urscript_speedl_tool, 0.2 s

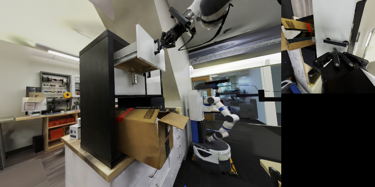R 137 -311 560, -71 51 49, -42 -86 29, 0. Camera 370, 0 -5 100, 100 5 0

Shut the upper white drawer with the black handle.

speedl(in_tool([0.002, 0.030, 0.054, 0.00, 0.00, 0.00]), a=5)
rq_move(255)
